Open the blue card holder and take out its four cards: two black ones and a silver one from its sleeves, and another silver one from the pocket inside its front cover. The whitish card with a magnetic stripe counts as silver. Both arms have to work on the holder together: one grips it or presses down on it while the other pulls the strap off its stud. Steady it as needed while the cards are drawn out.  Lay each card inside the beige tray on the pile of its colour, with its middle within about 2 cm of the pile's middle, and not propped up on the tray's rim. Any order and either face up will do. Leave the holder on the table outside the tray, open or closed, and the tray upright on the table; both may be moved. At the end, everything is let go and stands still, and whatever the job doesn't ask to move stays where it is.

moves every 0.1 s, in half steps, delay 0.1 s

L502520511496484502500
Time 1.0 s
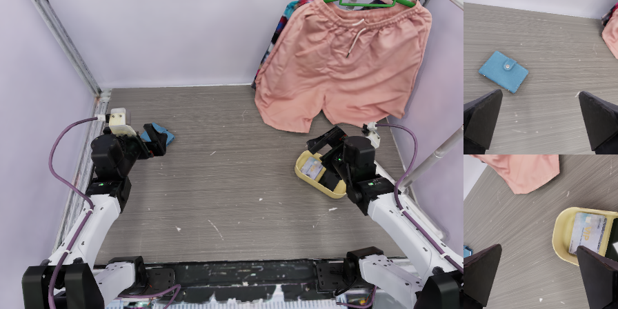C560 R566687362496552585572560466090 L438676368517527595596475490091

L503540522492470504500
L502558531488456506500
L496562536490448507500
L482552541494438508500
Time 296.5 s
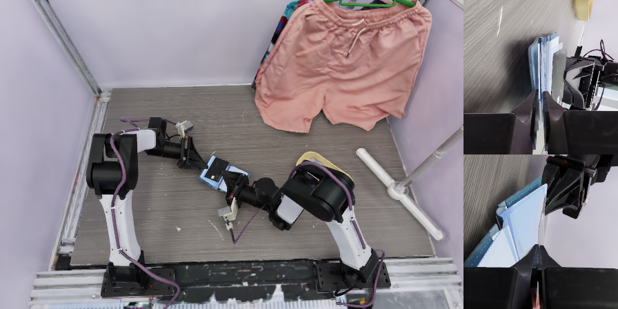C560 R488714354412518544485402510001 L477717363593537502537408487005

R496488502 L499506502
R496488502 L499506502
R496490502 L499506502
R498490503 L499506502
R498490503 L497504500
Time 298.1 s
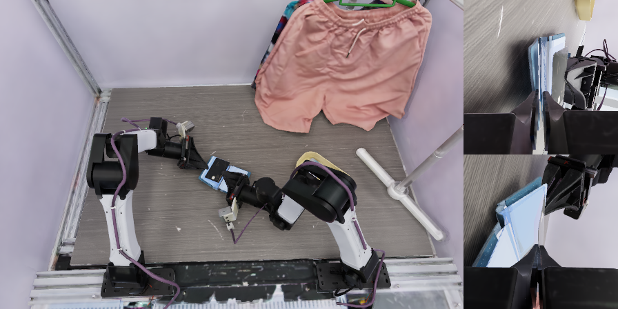C560 R489715353412519544484402511001 L477718363593538501538408486005

R542486476
R541484478
R529486484
R525488486 L500496500
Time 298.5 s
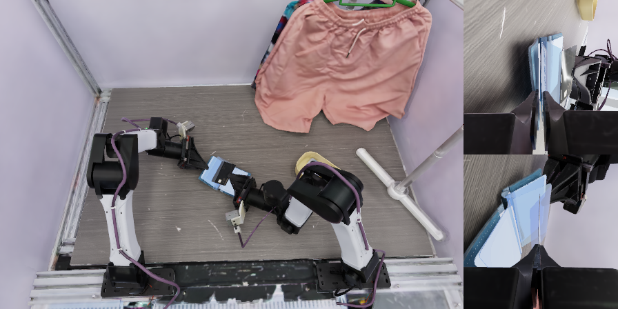C560 R494714350412520543483402510000 L477718363592539502538409485005

R524486488504500505500
R525486486504500505500 L501496498
R525484489504500505500 L501496498
R524486491504502505500 L501496498
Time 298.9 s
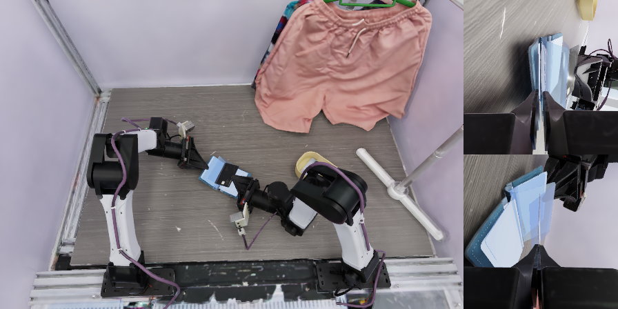C560 R497713349412520543483402510000 L477719363592539502539409485005

R525484489504502505500
R521486491504502505500
R516486495504502505500
R512488497504502505500
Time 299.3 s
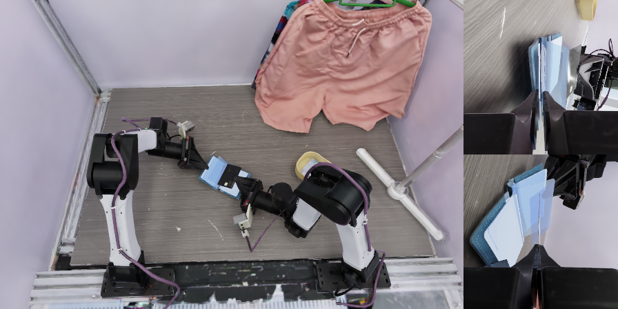C560 R499713347412520542482402510000 L477719363592539502538409485005

R511488498504502505500
R511488498504502505500
R511488498505502506500
R508488499505502506500
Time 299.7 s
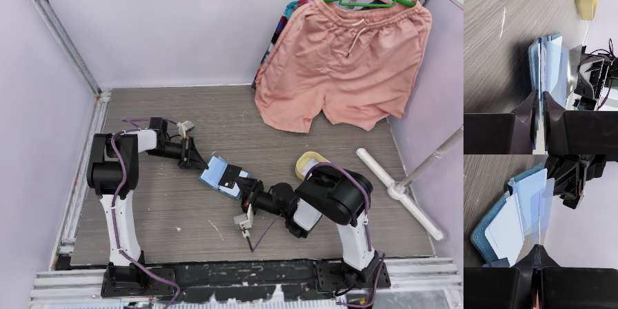C560 R500713347412521542482402510000 L477719363592539502538409485005

R504488501505502506500
R502488501505502506500
R500488503504502505500
R500488503504502505500
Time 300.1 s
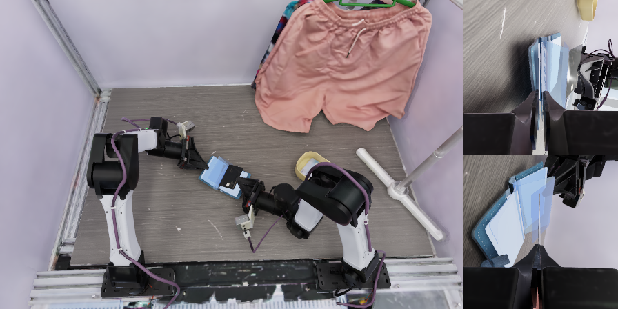C560 R500713347412520542482402510000 L477718363592539502539409486005

R500488503504502505500
R500488503504502505500
R499488502504502505500
R499494502
R501514498
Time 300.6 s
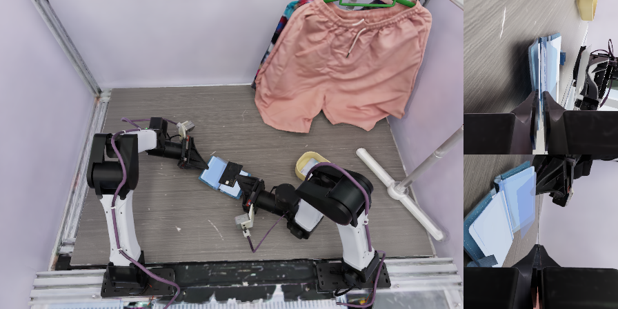C560 R500708347411514543487401505000 L477718363592539502539409486005

R503522500494502495500
R503526500492502494500
R503528500490500493500
R504528498490500493500
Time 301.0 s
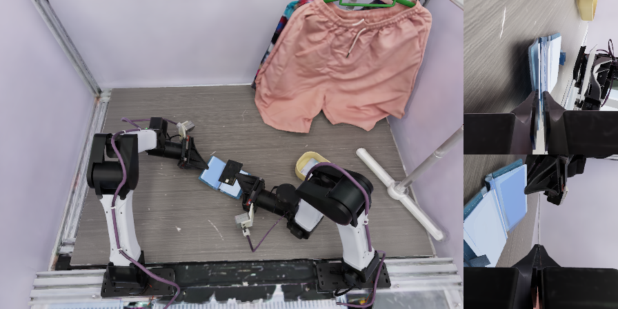C560 R500707348411512544488401504000 L477718363592539502539409486005

R502530497490500493500
R501530496490500493500
R501528496490500493500
R503526500492500494500
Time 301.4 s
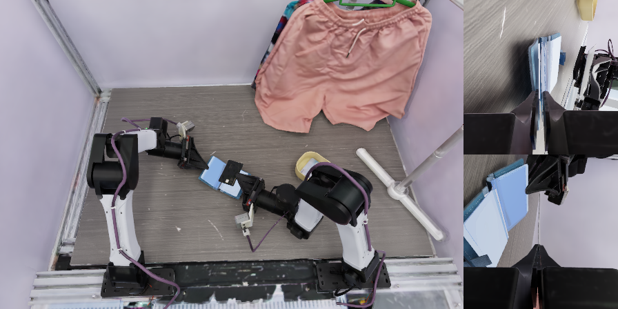C560 R500708348411513544488401505000 L477718363592539502539409486005

R503522500492500494500
R503520500492500494500
R500516497494500495500
R500512497496498495500
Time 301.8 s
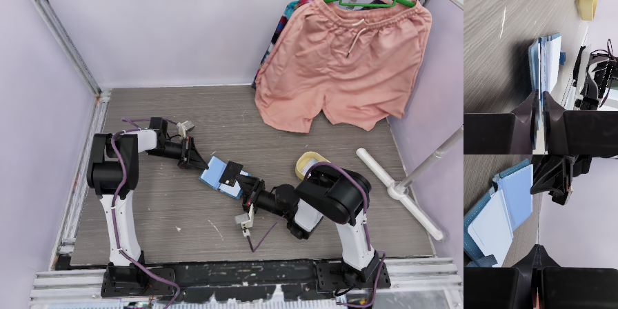C560 R500709347411514544487401507000 L477718363592539502539409486005

R500508497
hold
hold
R498496499
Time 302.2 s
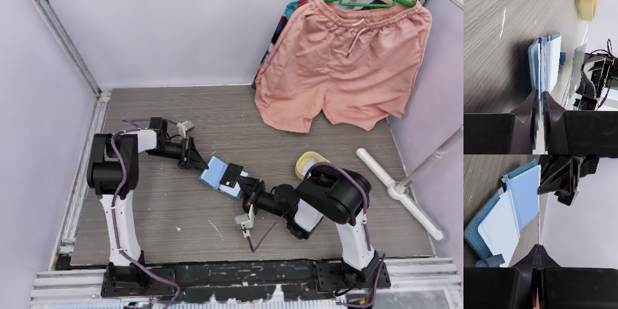C560 R501711347412517544485401509000 L477718363592539502539409486005

R500496500
R499494502
R503478500495502486500
R504462498487504473500
R507442498481506461500
R510442497477508453500
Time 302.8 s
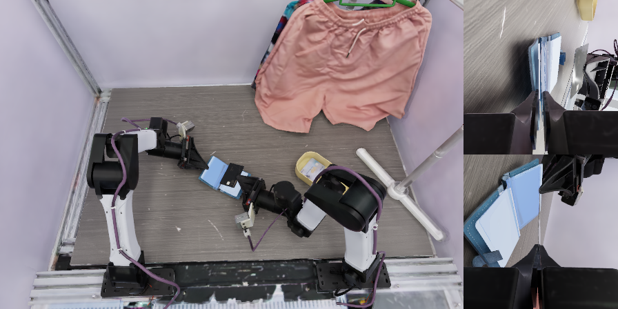C560 R501707347413523544481403512000 L477718363592539502539409486005

R513478489468508442500
R521518481459508430500
R552546483454510427500
R579548486456510431500
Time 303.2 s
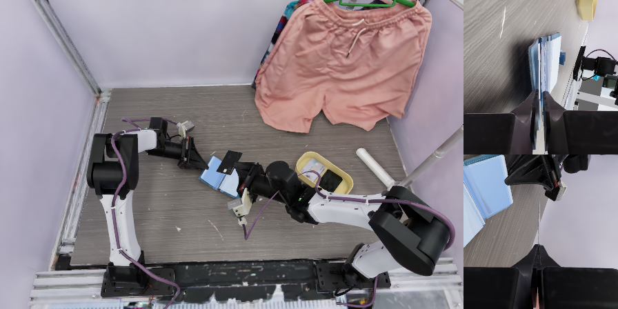C560 R499692349419539544466408520000 L477718363592539502539409486005

R599542490457512436500
R606532494459512440500
R602516496461512444500
R599508490462508447500
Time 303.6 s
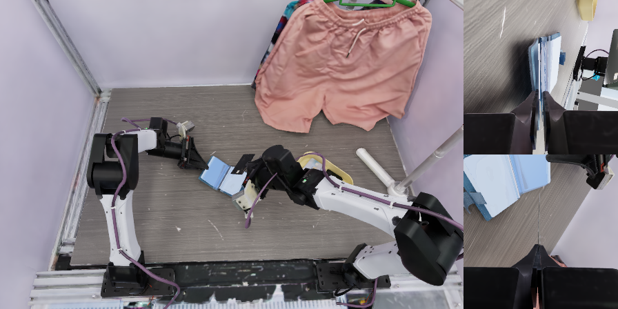C560 R510694350436566539446425538000 L477718363592539502539409486005

R600506489462508447500
R601510487462508447500
R599516486459508445500
R602520483456508445500
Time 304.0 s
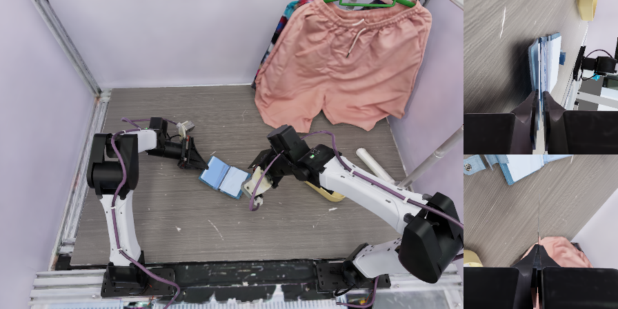C560 R520690353451580534437440549000 L477718363592539502539409486005

R602516483457506446500
R603510481457506446500
R604506480457506446500
R603504478457506446500
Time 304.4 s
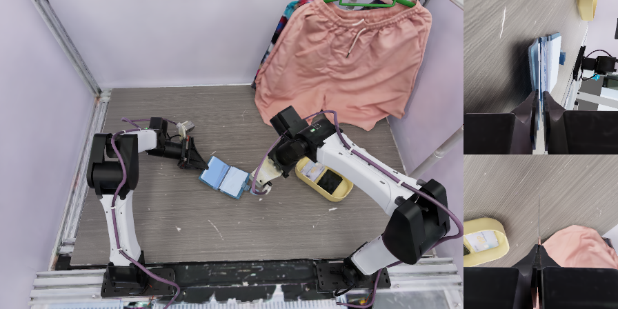C560 R534689356473594521430466563000 L477718363592539502539409486005

R609514466458504449500
R616522456459500455500
R599524453463496463500
R596522454466494465500
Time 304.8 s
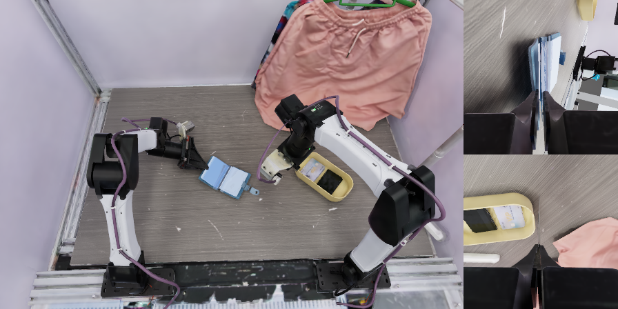C560 R547690356492599508429489570000 L477718363592539502539409486005

R594522457465492467500
R580518462470494470500
R586520461467494471500
R584520460467494471500
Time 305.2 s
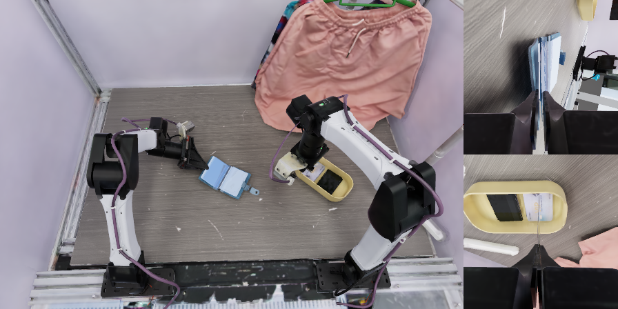C560 R559692353503600498429504570000 L477718363592539502539409486005

R582520459467492471500
R564518460471492476500
R555516459471492479500
R550516459471494479500
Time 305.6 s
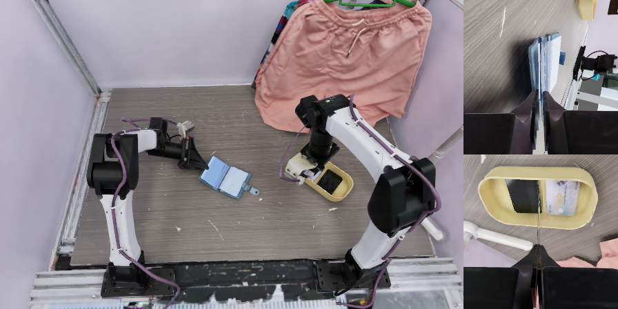C560 R568694353512599492430514570000 L477718363592539502539409486005

R551516458470494480500
R550516459470494480500
R545514459473494483500
R540512460473494483500
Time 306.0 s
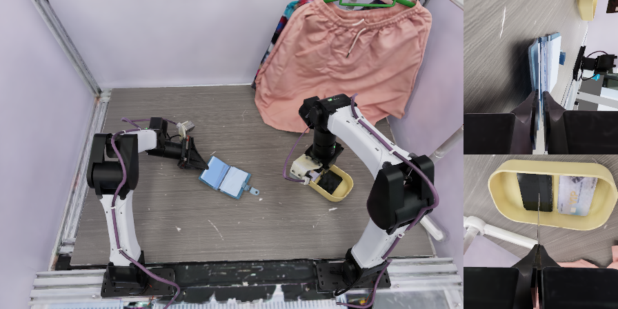C560 R572695352517598487430521569000 L477718363592539502539409486005

R538512458475494484500
R537512460475496484500
R537510460473496485500
R530508462475496487500
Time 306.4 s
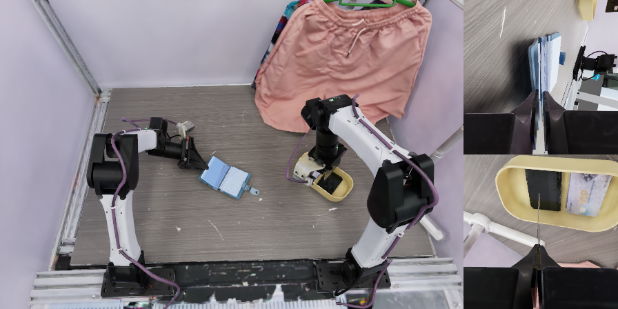C560 R575696351520597485431525568000 L477718363592539502539409486005

R524508463477494488500
R519506464478494489500
R519506464479494492500
R517506463479494492500
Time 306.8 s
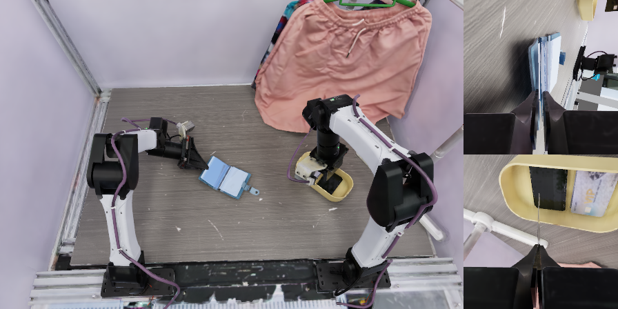C560 R577696351521596484432526568000 L477718363592539502539409486005

R517506463479494492500
R515504466480496493500
R512502474485498494500
R509500484491500496500
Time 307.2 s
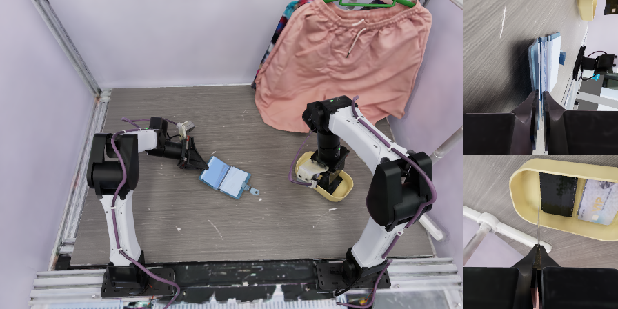C560 R578697348523595479431531565000 L477718363592539502539409486005

R504500491
hold
hold
hold
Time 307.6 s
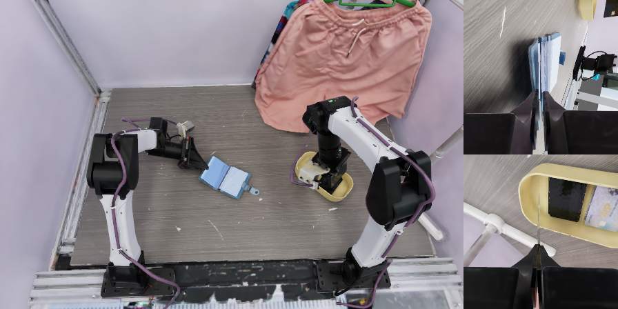C560 R579697346525593475431536563000 L477718363592539502539409486005

hold
R496516505496498495500
R495534506491498488500
R494550508486496482500
R491554508486496482500
R490536510493498485500
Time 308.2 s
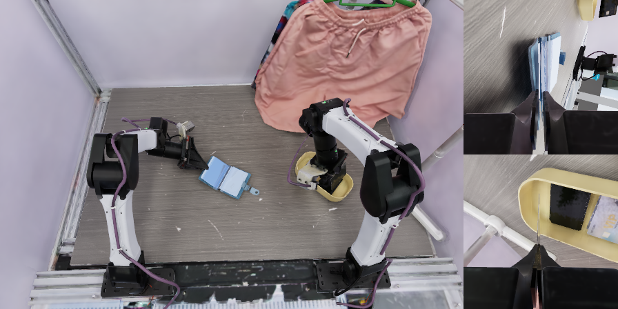C560 R579702346531590468432544559000 L477718363592539502539409486005

R491524513498500489500
R492520514503500490500
R491520516502500491500
R488520516503500492500
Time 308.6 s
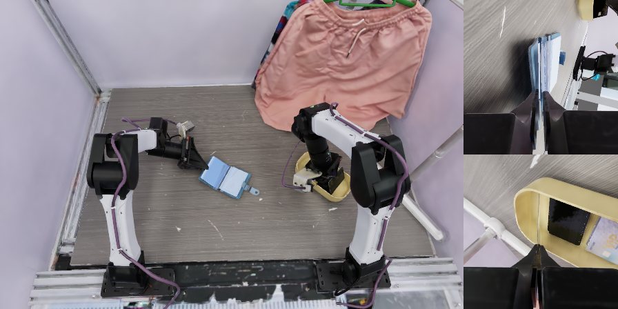C560 R579707345537585463435552555000 L477718363592539501539409486005

R488516516505502494500
R489514519505502494500
R489514519506502495500
R487514521505502494500
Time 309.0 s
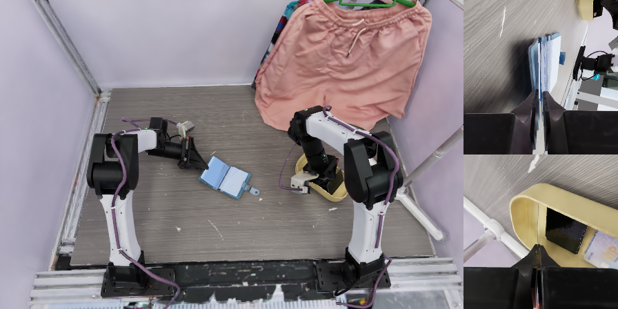C560 R579711345540582460437557553000 L477718363592539501539409486005

R489510519506502495500
R489502519508500496500
R488498516508500499500
R488494516510500500500
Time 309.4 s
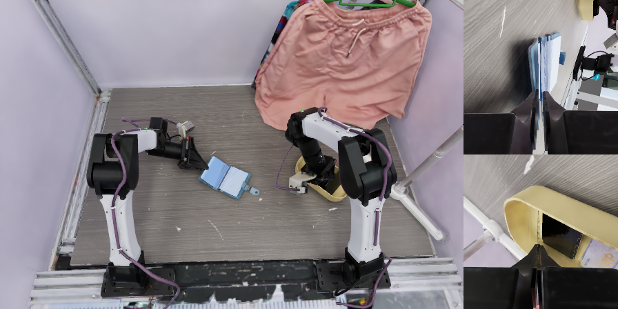C560 R579713346542580458438559552000 L477718363592539501539409486005

R488494516510500500500
R488494516510500500500
R489496515509500502500
R495498511506502502500
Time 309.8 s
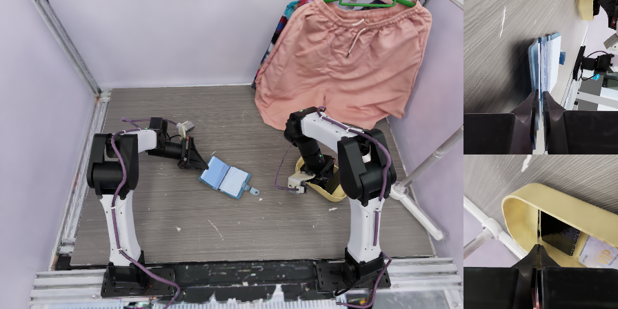C560 R578713346543581460438559552000 L477718363592539501539409486005

R499498504
hold
hold
hold
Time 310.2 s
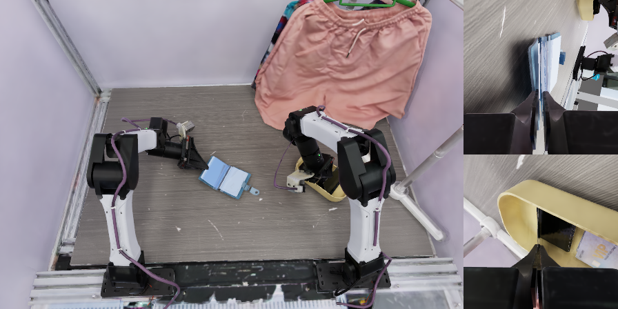C560 R577713348542582462438557554000 L477718363592539501539409486005

R501500498500500500514
R501500498500500500514
R501500498500500500513
hold
hold
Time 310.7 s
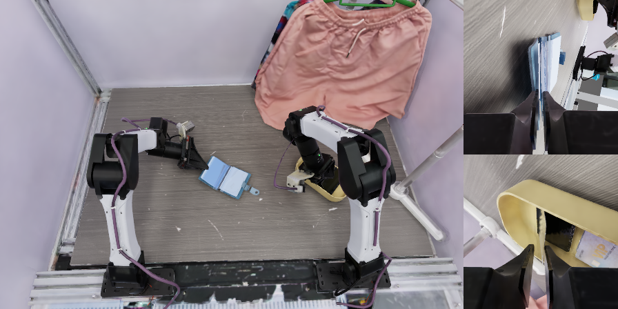C560 R577713348542582462438557554014 L477718363592539501539409486005

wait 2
R496490502
R492482507
R487474511
R486468509
R487460501501500506500
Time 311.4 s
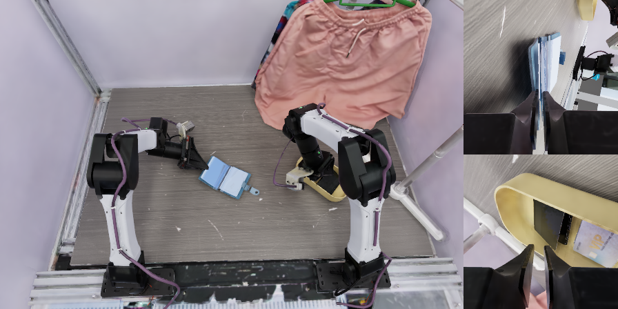C560 R577711350541584464438555556014 L477718363592539501539409486005

R489452495503500512500
R490442490507498518500
R488428493513498522500
R465432497516494529500
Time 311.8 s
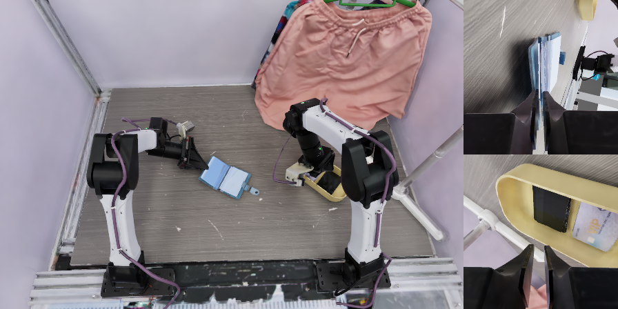C560 R575706352539587469436550559014 L477718363592539501539409486005

R447448498516492532500
R436468500515490531500
R446484500509492524500
R446488505511492523500
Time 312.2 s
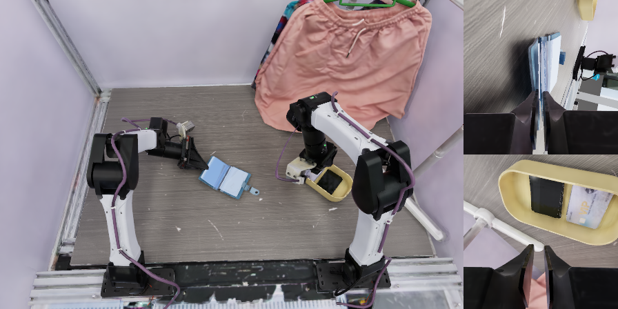C560 R572698352530592476432538562014 L477718363592539501539409486005

R451490509511492523500
R453488510512492521500
R452486507512492521500
R455488507510492520500
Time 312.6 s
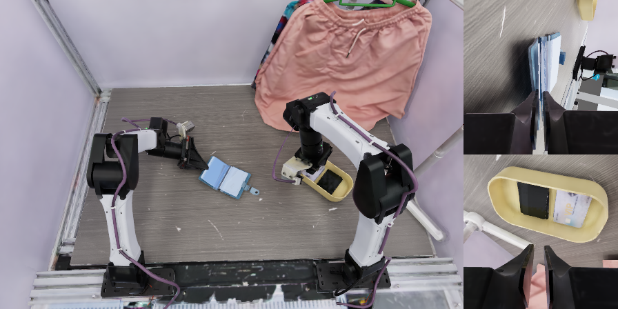C560 R566697352524595481428530562014 L477718363592539501539409486005

R460490508510492520500
R462490507510492517500
R461490506510492517500
R465492504508492516500
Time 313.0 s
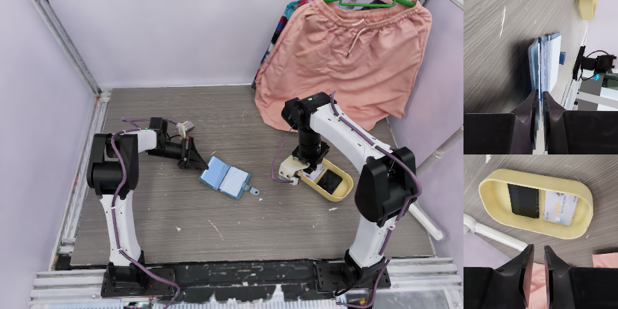C560 R563696353519597485426524562014 L477718363592539501539409486005

R470496503505494514500
R476498502505496511500
R480500500503496510500
R482498501503496510500
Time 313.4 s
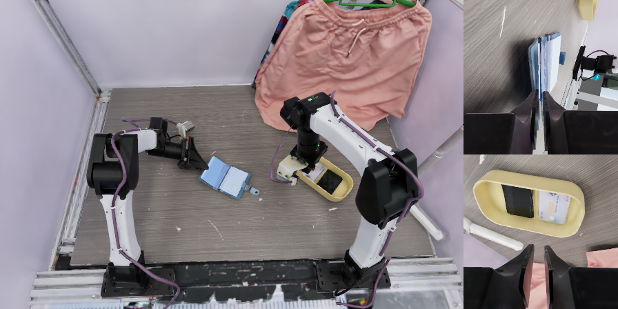C560 R561695353517598488425521562014 L477718363592539501539409486005

R483498500501496508500
R486498499501496508500
R488500499501496506500
R493500500
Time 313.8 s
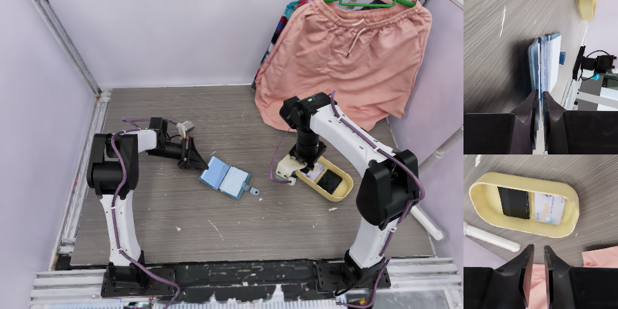C560 R559695353514598489423518562014 L477718363592539501539409486005

hold
hold
hold
hold
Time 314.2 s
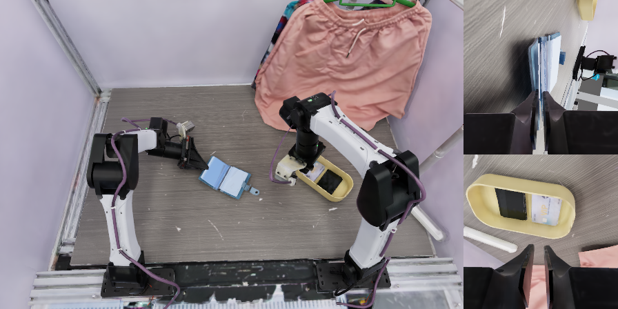C560 R558695353513599489422517561014 L477718363592539501539409486005

R475510489502496501486
R449520482504494505486
R423526473506490509492
R437518481506496509500
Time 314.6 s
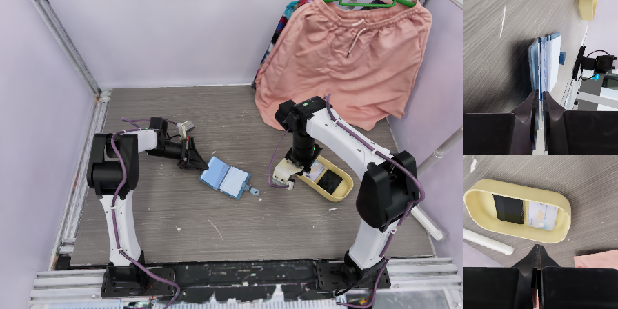C560 R554697351513599489419517557000 L477718363592539501539409486005

R438518487509500512500
R435518487509502512500
R424524482509500512500
R435518484507500510500
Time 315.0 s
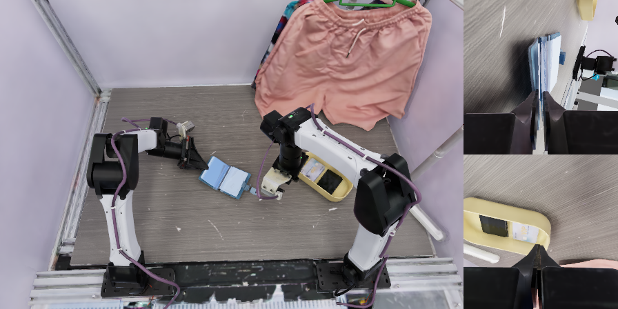C560 R544700347509599492416512552000 L477718363592539501539409486005

R435522484507502510500
R433524486507502510500
R423530480509500512500
R433526483507500510500
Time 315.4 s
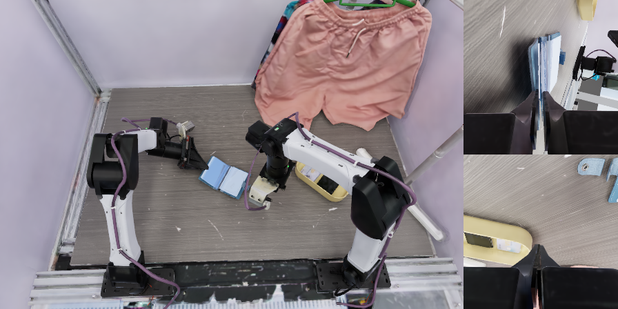C560 R535702344506600496413507549000 L477718363592539501539409486005

R435530484505502511500
R432532488505504511500
R419538483505502511500
R433538483502502507500
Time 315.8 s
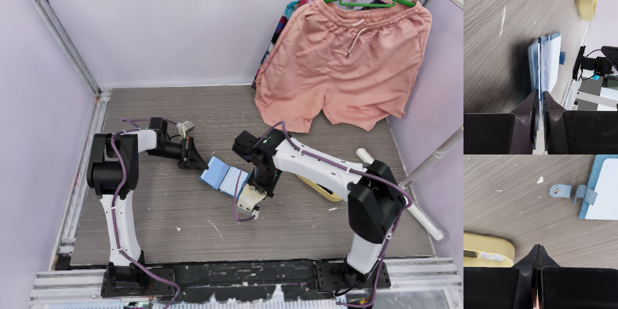C560 R523704340499600501410499544000 L477718363592539501539409486005

R443554500
R455560521498508499500
R465554524498510499500
R459548529500508500500
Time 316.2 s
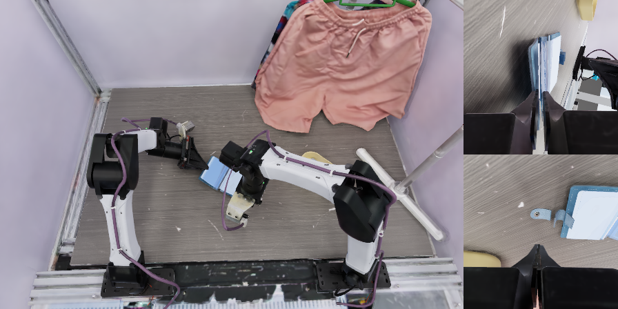C560 R516711338498600500409499542000 L477718363592539501539409486005

R457536528503508502500
R454530529503508502500
R461532523502508501500
R471532519500506500500
